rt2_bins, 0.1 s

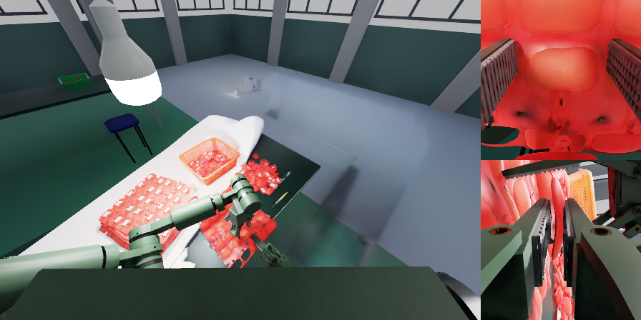R 359 -67 56, 73 69 -3, 14 -10 99, 8. L 410 -23 19, -6 -6 -100, 72 -69 0, 60. Base. Camera 108 0 781, 71 -1 -70, -1 -100 1

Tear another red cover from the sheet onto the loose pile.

0 145 113 130 137 142 118 239 128 128 128 128 128 128 86 128 128 128
